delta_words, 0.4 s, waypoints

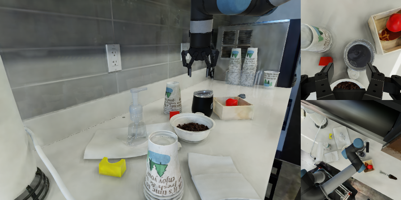R 190 114 668, 6 98 18, 96 -1 -28, 55. Camera 317, -1 32 95, 100 3 0

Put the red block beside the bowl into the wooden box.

R left 94 down 84 away 3 tipaway 4 ccw 4 open 1
